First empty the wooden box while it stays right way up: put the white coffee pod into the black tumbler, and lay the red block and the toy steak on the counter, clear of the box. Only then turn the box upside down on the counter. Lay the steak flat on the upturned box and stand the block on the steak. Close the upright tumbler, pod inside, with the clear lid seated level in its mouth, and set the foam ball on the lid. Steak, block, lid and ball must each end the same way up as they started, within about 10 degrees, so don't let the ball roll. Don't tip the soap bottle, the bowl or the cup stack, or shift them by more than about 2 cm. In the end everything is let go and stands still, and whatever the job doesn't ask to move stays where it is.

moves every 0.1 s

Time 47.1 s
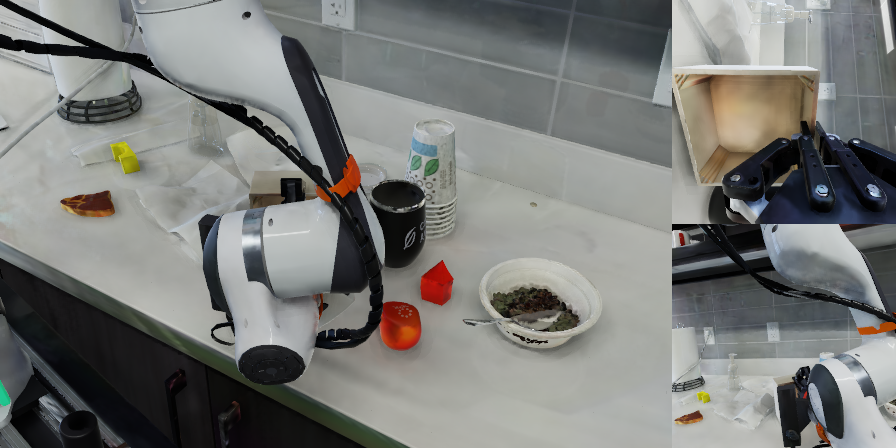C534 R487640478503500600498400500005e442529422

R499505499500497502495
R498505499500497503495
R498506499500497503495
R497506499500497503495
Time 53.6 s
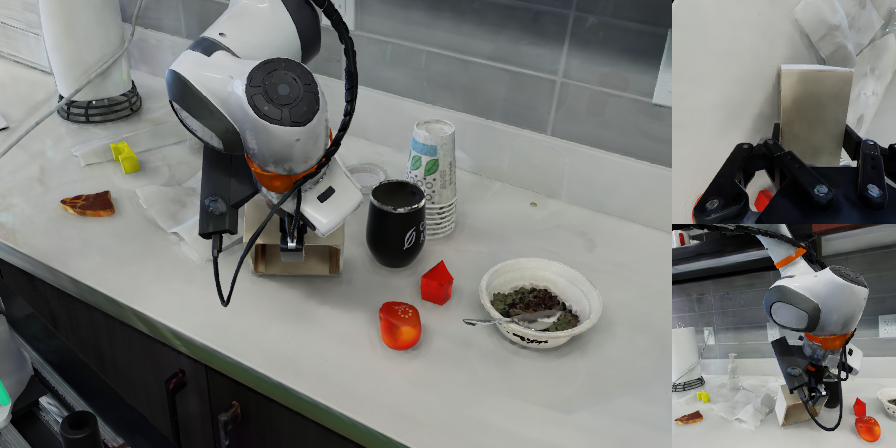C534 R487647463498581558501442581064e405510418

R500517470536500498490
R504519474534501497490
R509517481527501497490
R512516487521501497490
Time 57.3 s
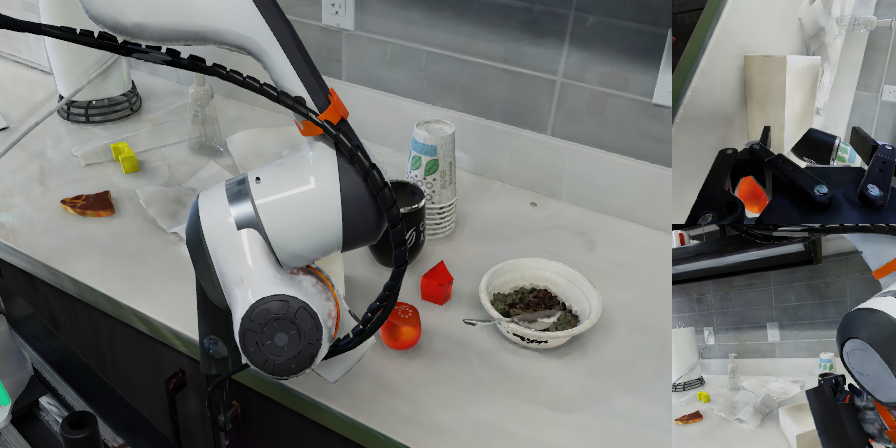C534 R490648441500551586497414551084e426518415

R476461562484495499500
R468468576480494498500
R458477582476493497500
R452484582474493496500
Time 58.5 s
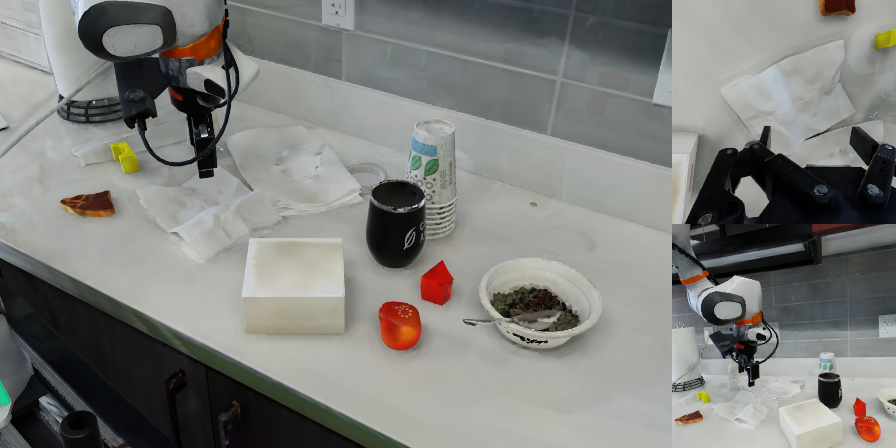C534 R446644505493596528473472592084e389509422

R429517532480497493500
R428520530482497494500
R427523526485498495500
R426526523487498497500
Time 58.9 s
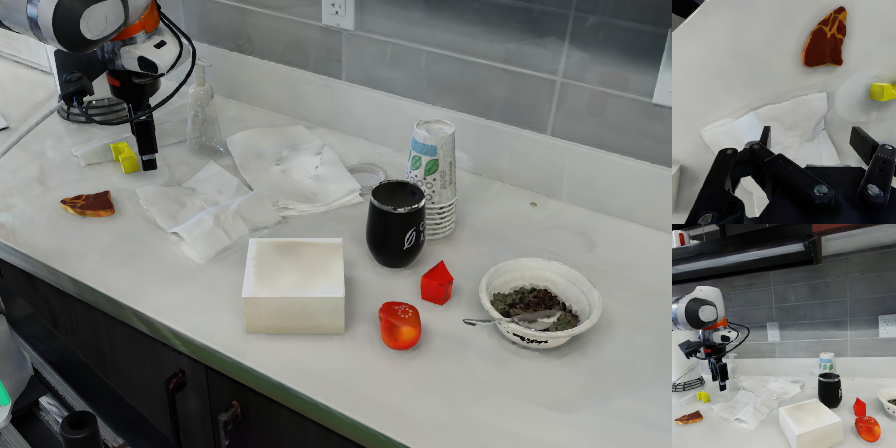C534 R423650514499600510468490594084e387510428

R434530515490499498500
R443532509492499499500
R460528504494500499500
R473524503497500499500
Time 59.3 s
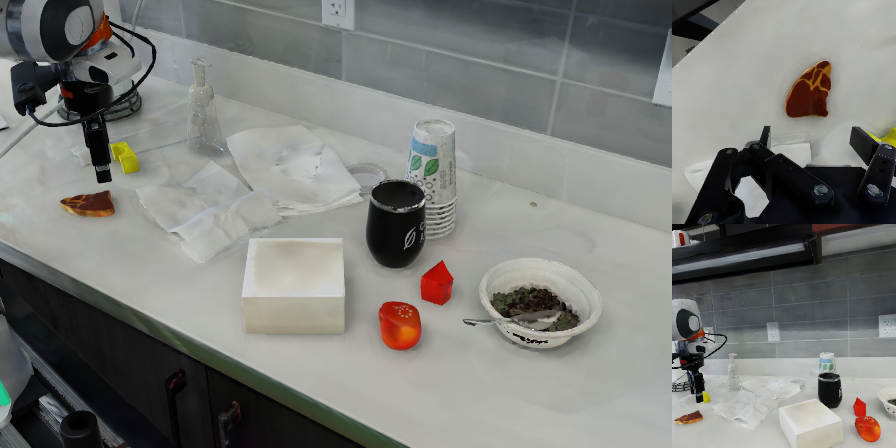C534 R405659516500600501466499594084e391511435

R486515503
R493507503
R498502503
R500499502
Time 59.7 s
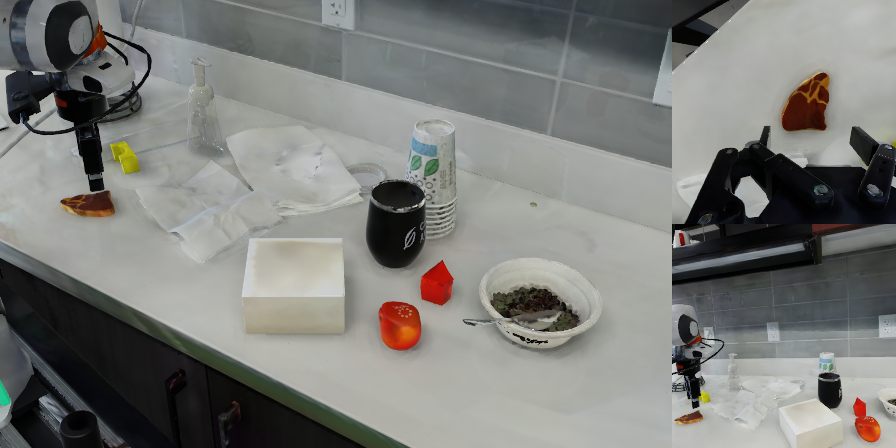C534 R403662517499600500466499594084e395512438

R501498501
R501498501
hold
hold
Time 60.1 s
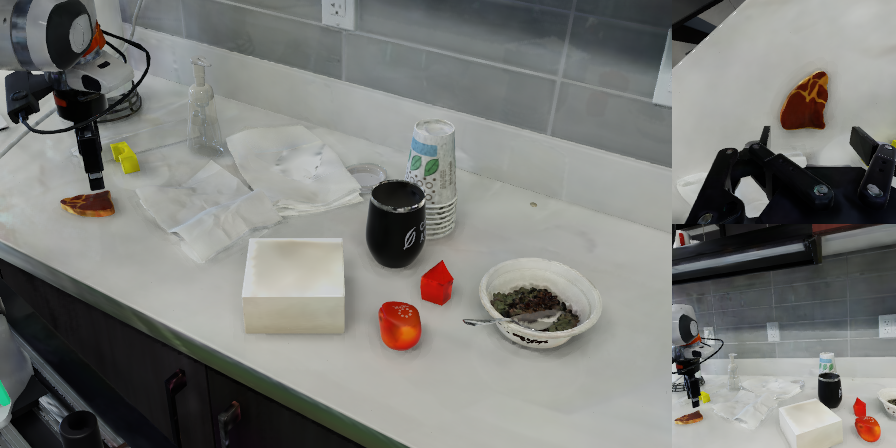C534 R403662517500600501466499594084e395512438

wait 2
R501499499
R501499499
R502499499
R502507499500499500500
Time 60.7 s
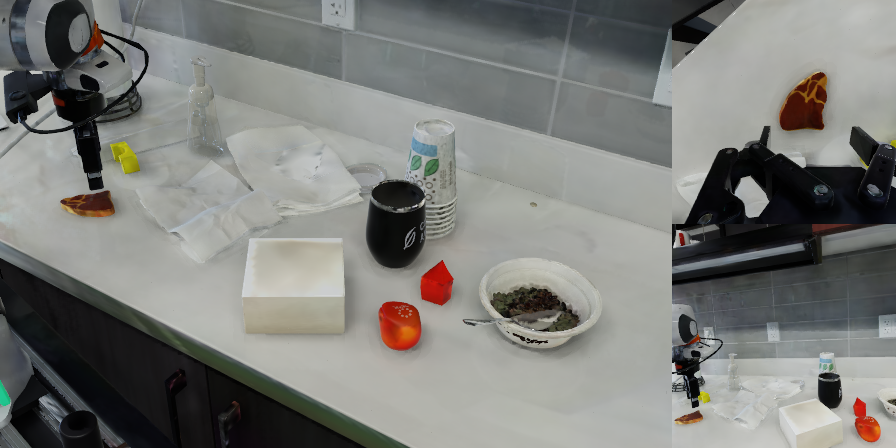C534 R403662517500600501466499594084e395512439

R503515499500498500500
R502524499
R500533498
R499533498499500503500
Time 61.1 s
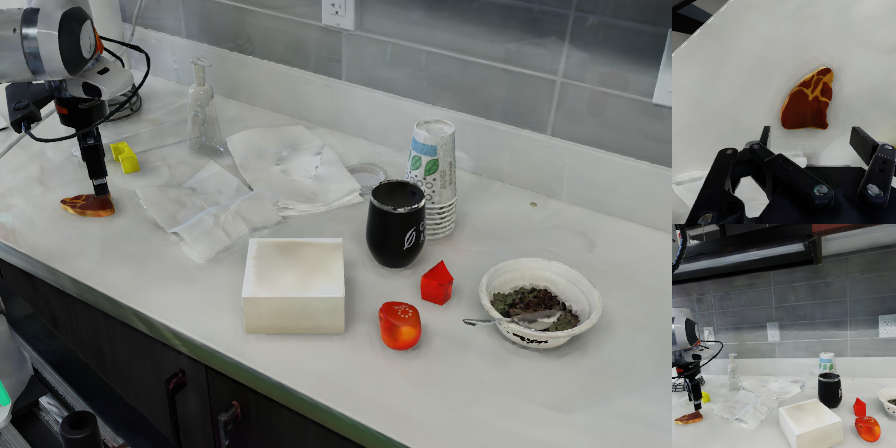C534 R404666517503600502464500593084e399513441

R497531498498500503500
R495525501499500503500
R495520503
R496514503
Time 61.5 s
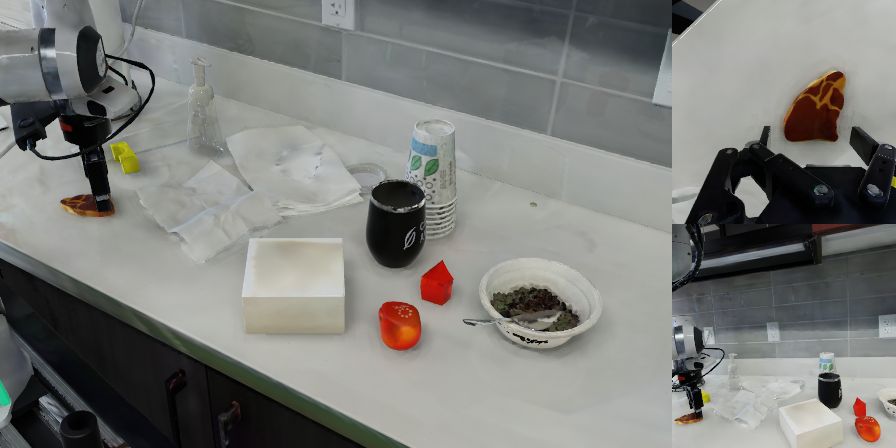C534 R404672516501600501464499593084e404516446

R497510502
R497507502
R498506502
R498506502
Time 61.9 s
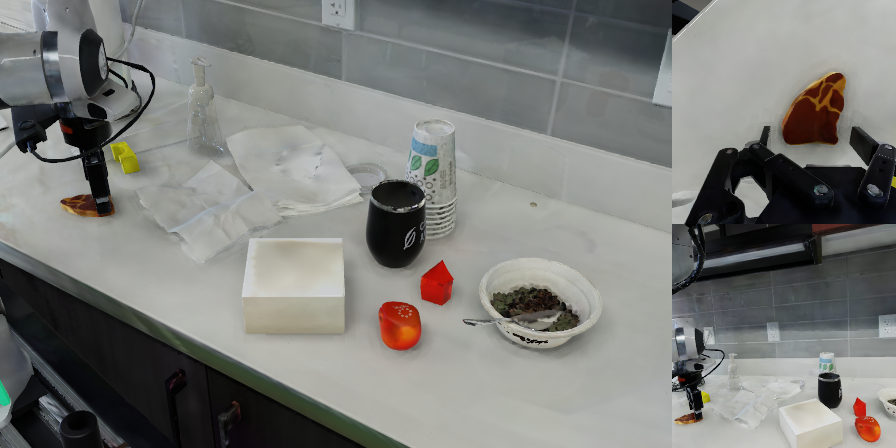C534 R404673517501600501464499593084e405517447

R498506501
R498504501
R499503501
hold
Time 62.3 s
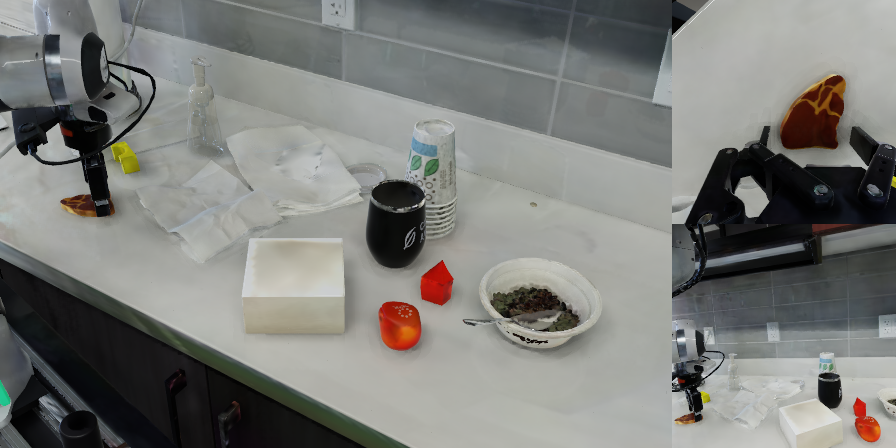C534 R403674517500600501464500593084e406518449

hold
hold
hold
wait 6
R500498499500500500460
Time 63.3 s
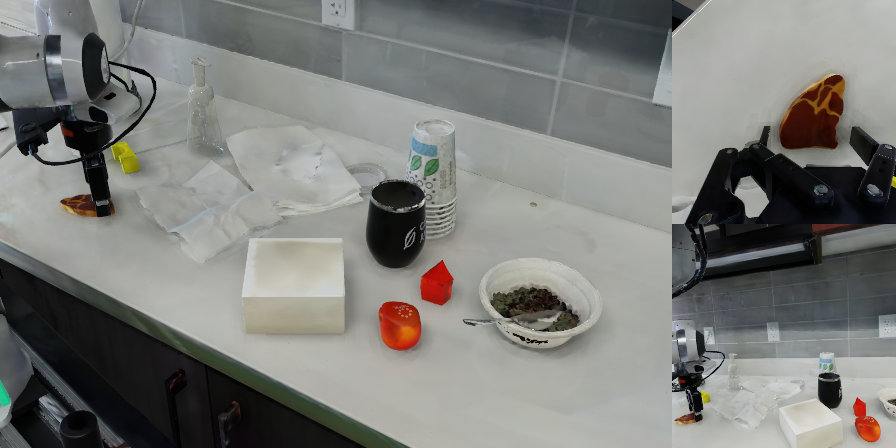C534 R403674517500600501464499593082e406518449

R500497499500500500460
R500498499500500500460
R500498499500500500460
R500491499500500500460
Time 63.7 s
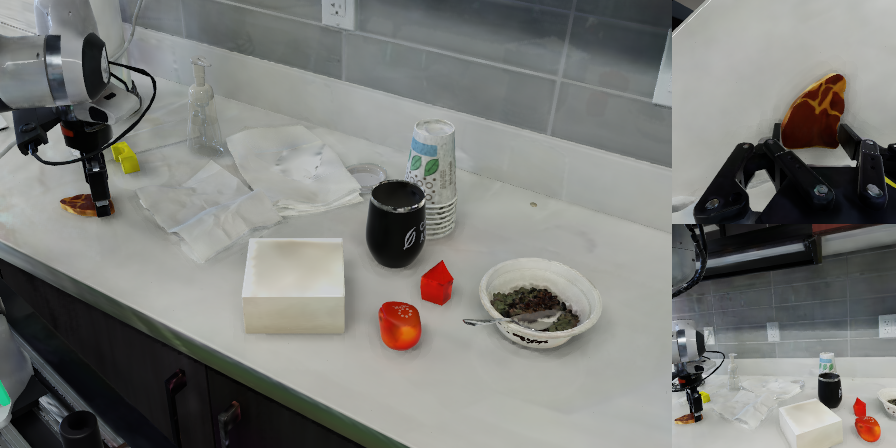C534 R403674517500600501464499593063e406517449

R500485499500500500460
R505476495499501500460
R512469489
R529463474498502499490
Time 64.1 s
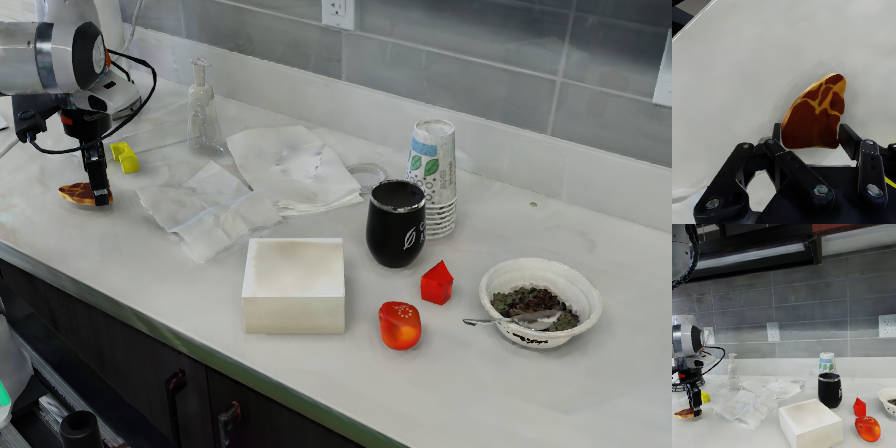C534 R403669519498600502466498594063e402515445

R543460463498503498490
R558461450498505498490
R566462442498507497490
R570466437498508498490
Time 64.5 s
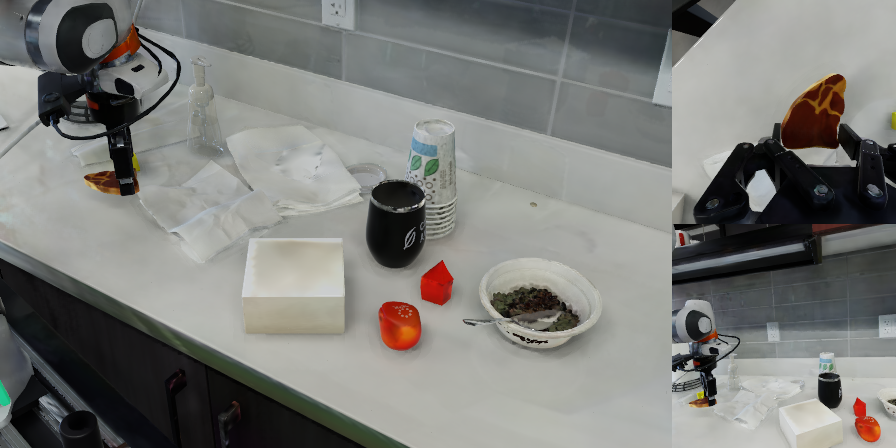C534 R417660511499600502471498596063e393511434

R571469436499509498490
R571474437499510500490
R569478438499511501490
R567482440499511502490
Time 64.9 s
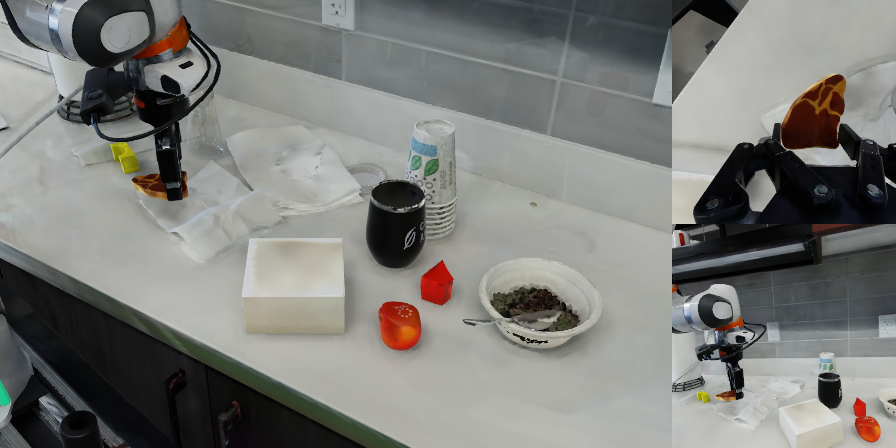C534 R443651492502600501484499599063e385509423

R567485441499511502490
R568489441499510502490
R569491442498510502490
R570495444498509502490
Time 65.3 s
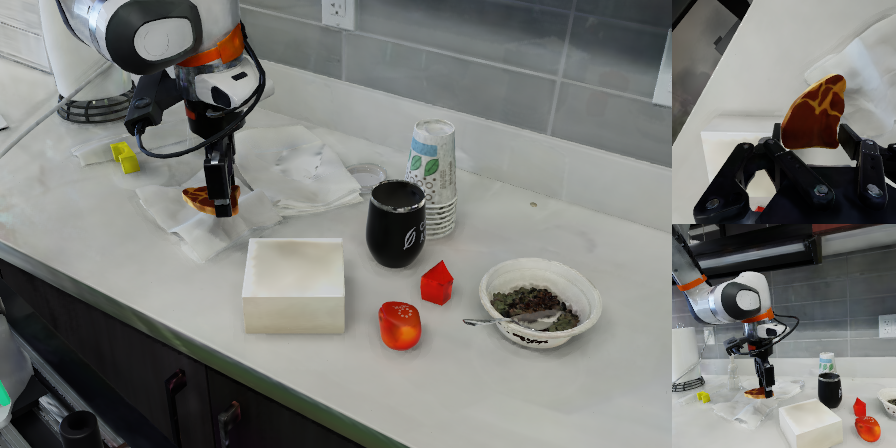C534 R464647475503600502497498600063e388509420

R571499446498508503490
R565509451499507504490
R560517456499505504490
R545526468498503504490
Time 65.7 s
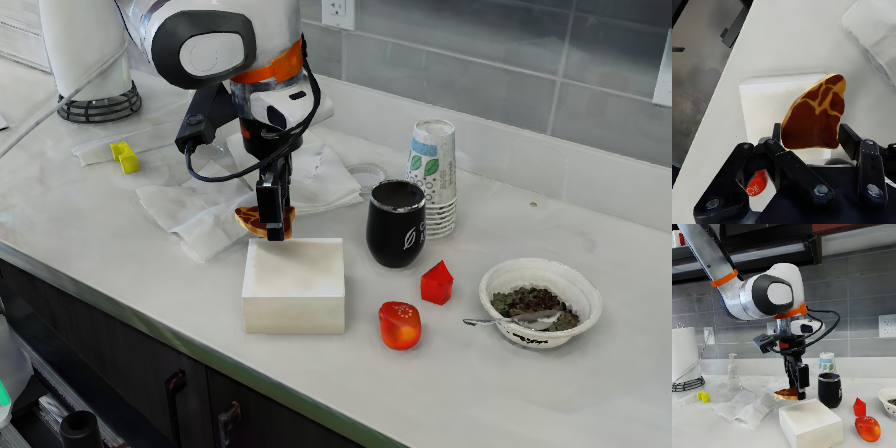C534 R483647460503600501506498600063e396509421

R533531479499501504490
R521532490
R513530496
R508524498
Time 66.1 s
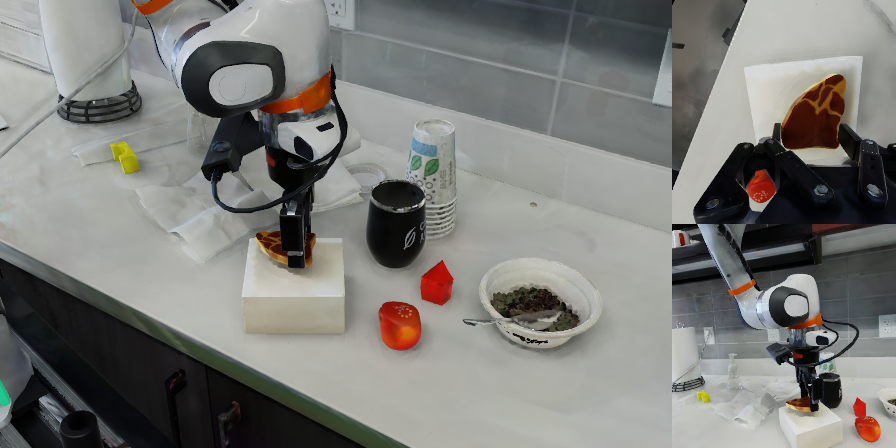C534 R488654457501600501508499600063e407511423

R506518497
R506512497
R506507496
R506505496
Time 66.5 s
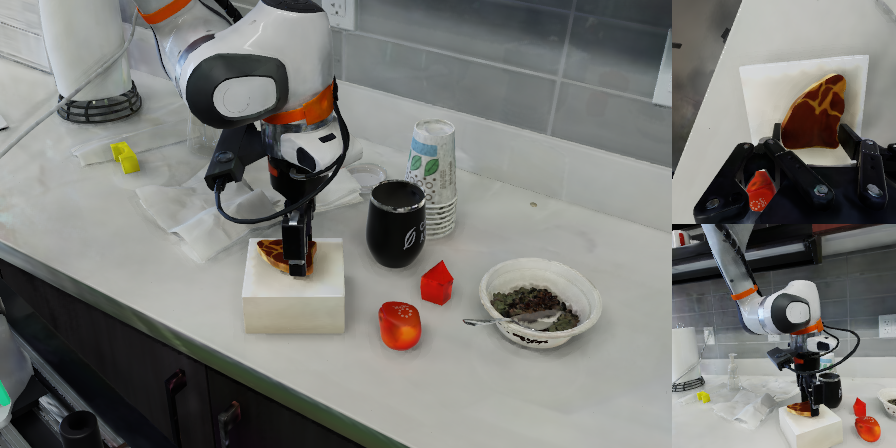C534 R488657457500600501508499600063e410512424

R505504496
R505504496
R504504496
R504504496
R503503497
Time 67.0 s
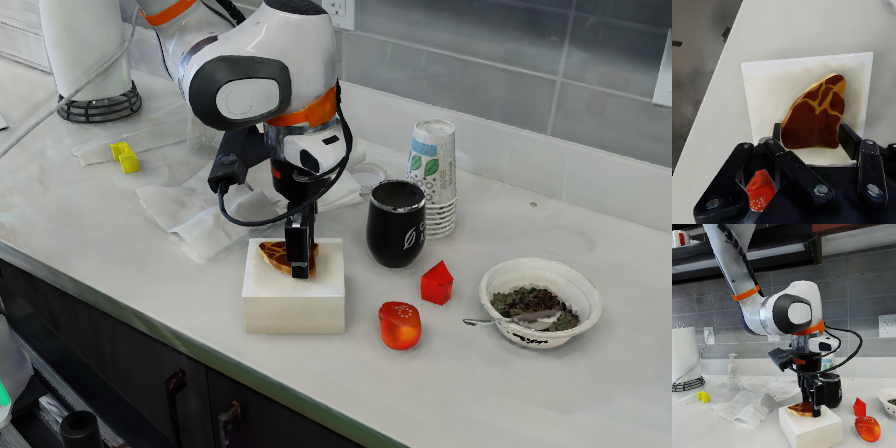C534 R489657457500600501507499600063e411512424

R502502498
hold
hold
hold
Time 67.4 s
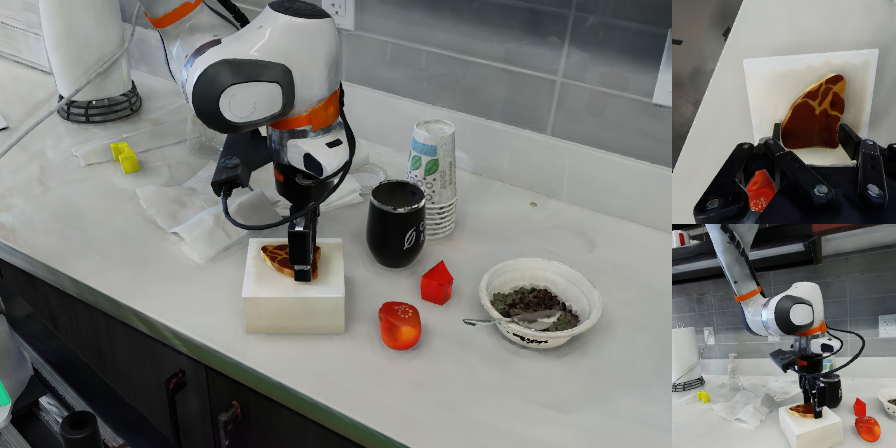C534 R490658456500600501506499600063e412512424

hold
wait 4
R499499501500500500514
R499499501500500500513
R499499501500500500513
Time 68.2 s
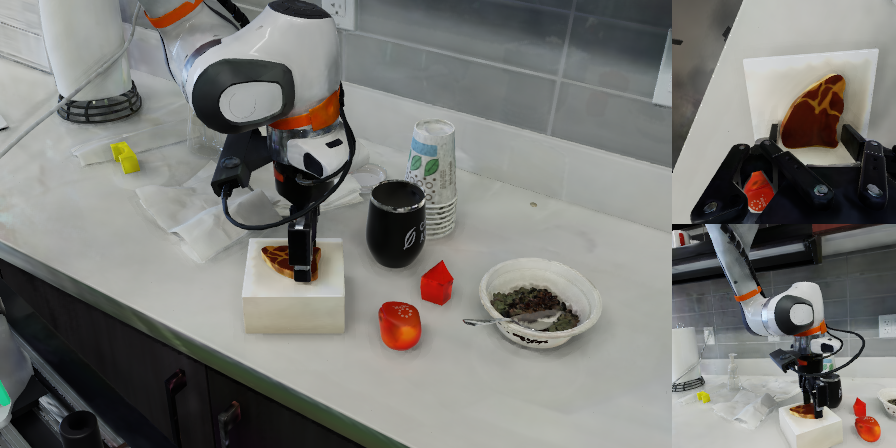C534 R490658456500600501506499600068e412512424

R499498501500500500507
R500490501
R500481501
R510471501499503500500
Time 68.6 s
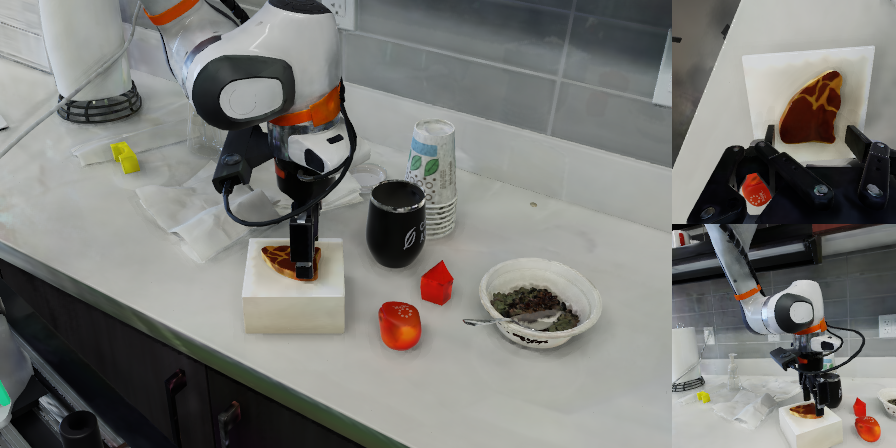C534 R491656456501600501506499600076e411512424

R518464501499505501500
R538459503499510501500
R554458503499515502500
R571466503499520502500
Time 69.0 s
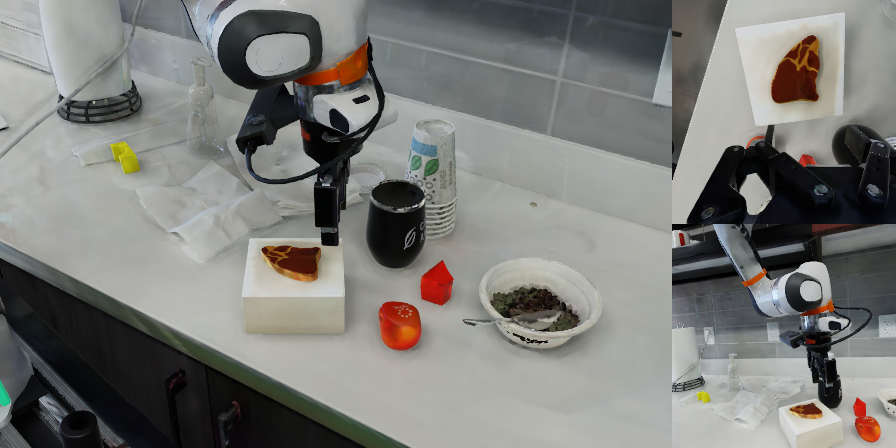C534 R502643458503600501515498599076e410512423

R582475503499522503500
R584499504499522504500
R583519505499521505500
R566541505498518505500
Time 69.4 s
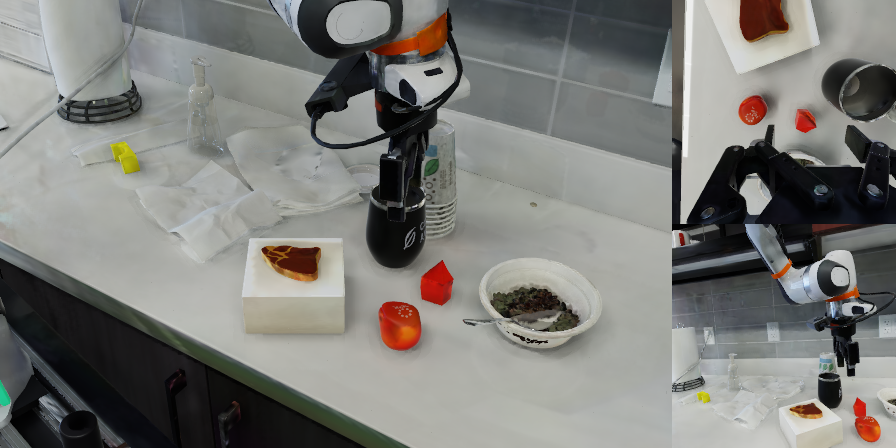C534 R525638459504600502534497594076e422516426

R550555505498515505500
R531553503498511504500
R520544502498509503500
R513527502499506501500
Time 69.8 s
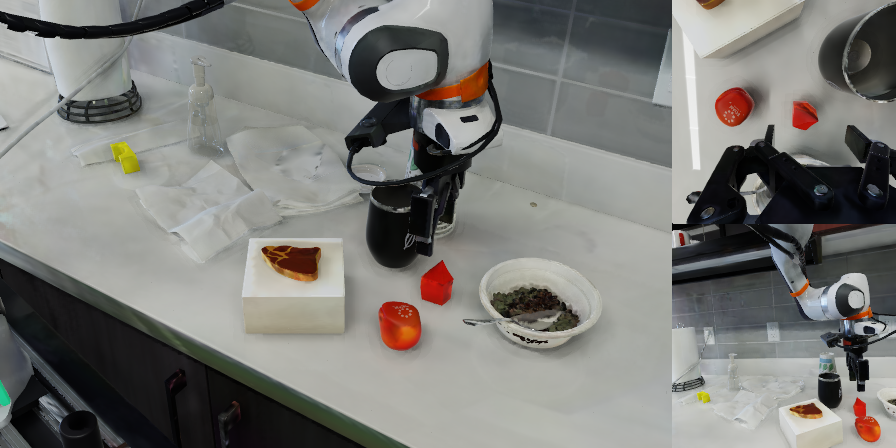C534 R533652460500600501543499590076e436524429

R509513501499504500500
R506505500
R505502500
R504502500
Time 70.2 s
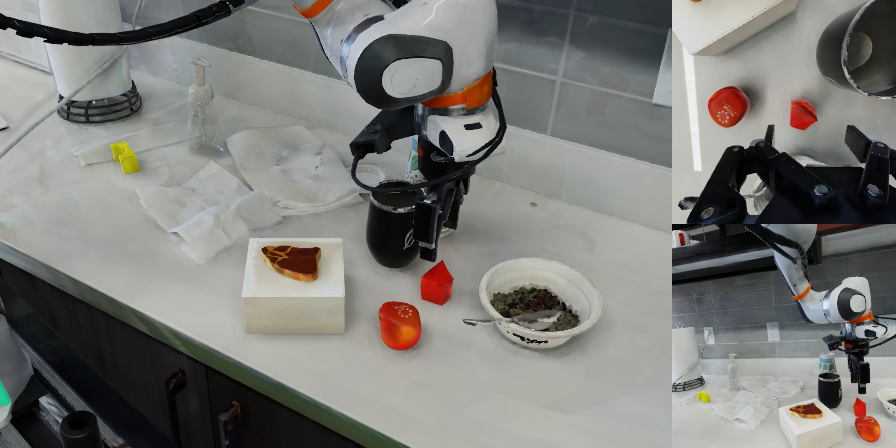C534 R535653461501600501545499589076e437526430

R503503499
R502504499
R501504500
R500503501
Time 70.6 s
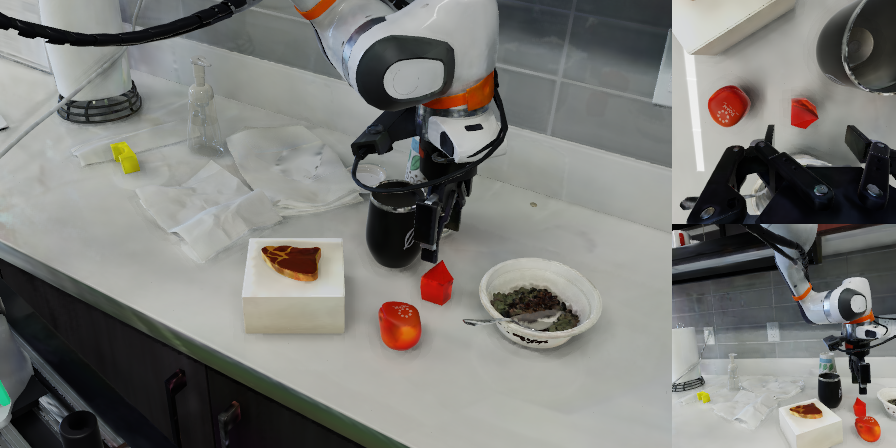C534 R535654460501600500546500589076e438526430

R500502501
hold
hold
hold
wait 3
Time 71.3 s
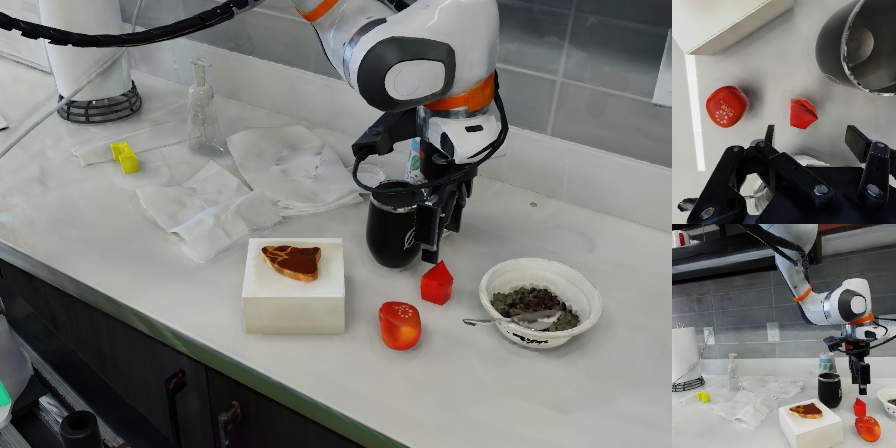C534 R535654461501600500546500589076e438527431

R499508500500503500482
R499516500500507500482
R500526500500507500485
R500533500500505500494
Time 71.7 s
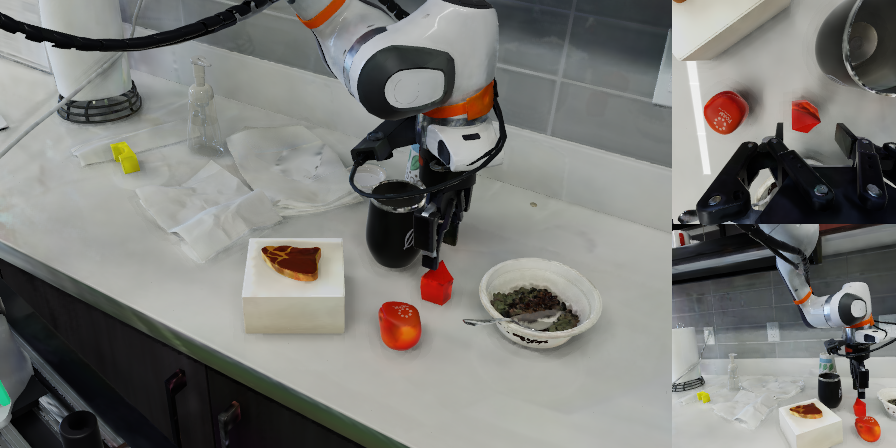C534 R535658460500600499551500586057e440528431

R500531500
R501526501
R502519501
R502514501
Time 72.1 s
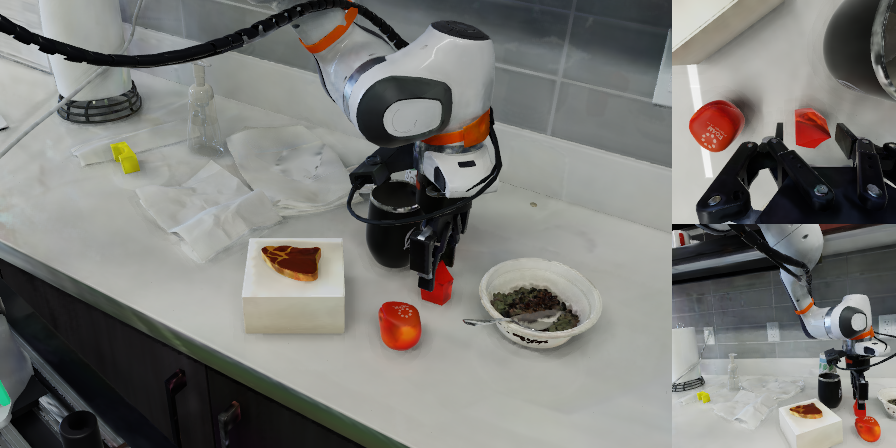C534 R534666460499600499552501586057e443531432

R503508501
R503504501
R503501502
R502500502
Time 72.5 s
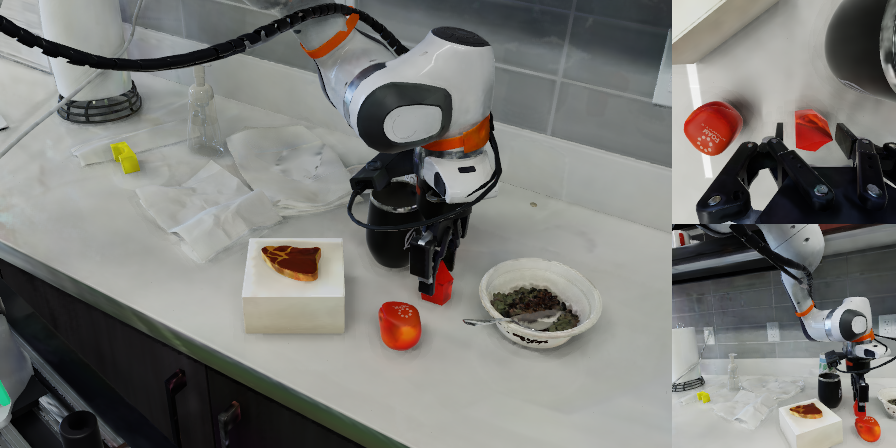C534 R535668460500600499552501586057e444532433

R502500501
hold
hold
hold
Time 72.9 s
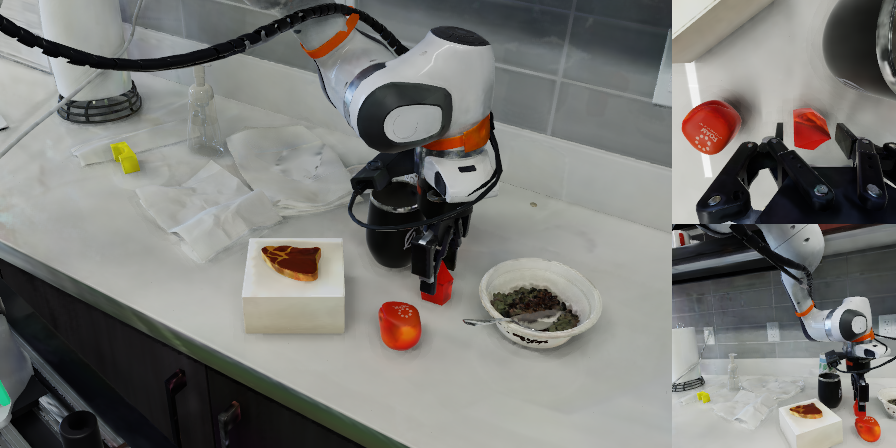C534 R535668460500600499552500585057e444532433

hold
hold
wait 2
R499500501501500500460
R499501501501500500460
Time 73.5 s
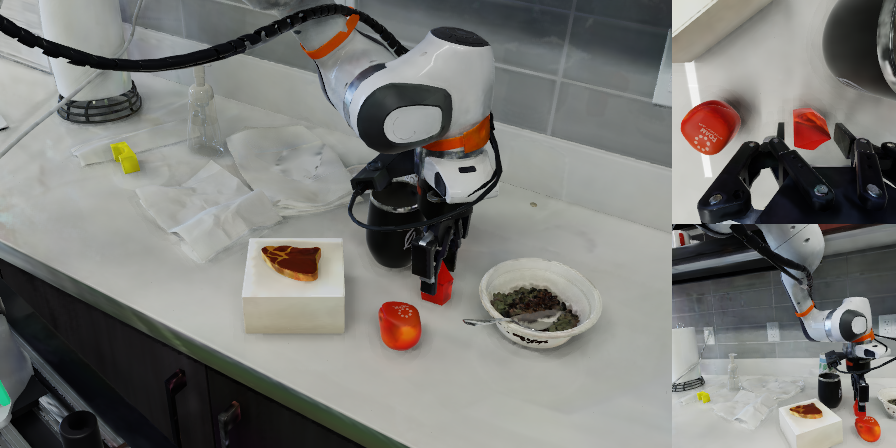C534 R535668460500600499552500585050e444532433

R499501501500500500460
R499501500500500500460
R499501500500500500463
R499501500500500500466
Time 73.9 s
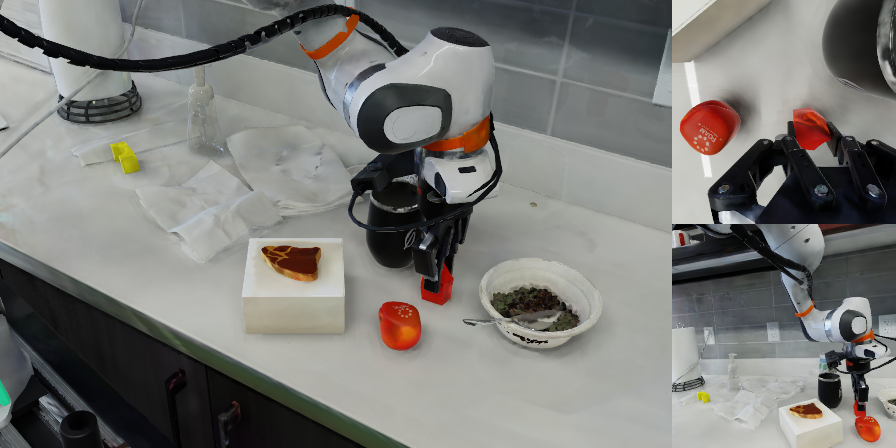C534 R535668460501600499552500585034e444532433

R499493500500500500466
R499486500500500500466
R496474500
R492462500
R476448498
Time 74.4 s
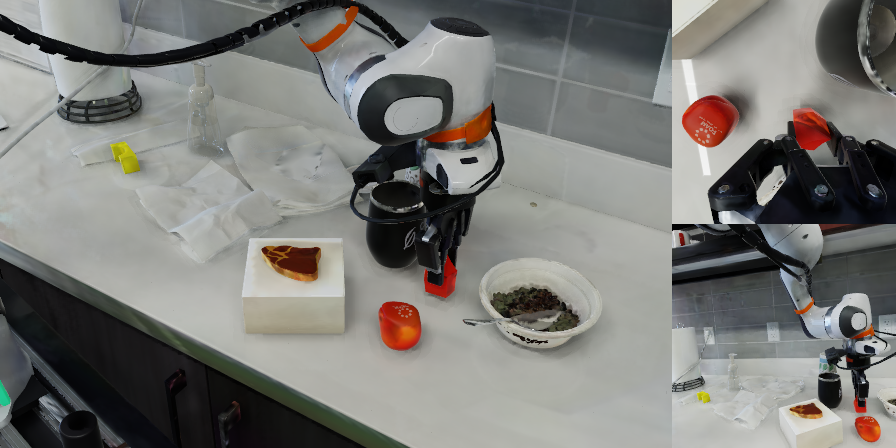C534 R536663461502600500552499585034e441530432

R458439496
R434439493
R416443491
R402454489
